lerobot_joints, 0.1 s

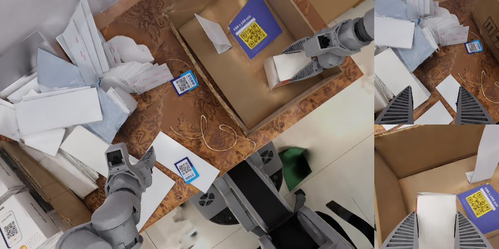R joints 27 -79 -120 -108 40 -38 56, 501 -286 170, 13 35 -93, 94 -34 0, 78. L joints -12 69 91 -105 -138 68 47, 541 253 222, 32 -12 -94, -33 -94 0, 96. Camera 487 107 1050, 5 -3 -100, -57 -82 0
{"right_j1.pos": 26.9, "right_j2.pos": -78.9, "right_j3.pos": -120.2, "right_j4.pos": -107.7, "right_j5.pos": 39.6, "right_j6.pos": -37.7, "right_j7.pos": 56.1, "right_grip.pos": 65, "left_j1.pos": -12.0, "left_j2.pos": 68.6, "left_j3.pos": 90.9, "left_j4.pos": -104.7, "left_j5.pos": -137.6, "left_j6.pos": 67.5, "left_j7.pos": 47.4, "left_grip.pos": 80}

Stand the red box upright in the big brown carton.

{"right_j1.pos": 23.7, "right_j2.pos": -79.3, "right_j3.pos": -121.5, "right_j4.pos": -105.6, "right_j5.pos": 38.5, "right_j6.pos": -33.3, "right_j7.pos": 54.6, "right_grip.pos": 46, "left_j1.pos": -12.0, "left_j2.pos": 68.6, "left_j3.pos": 90.9, "left_j4.pos": -104.7, "left_j5.pos": -137.6, "left_j6.pos": 67.5, "left_j7.pos": 47.4, "left_grip.pos": 81}
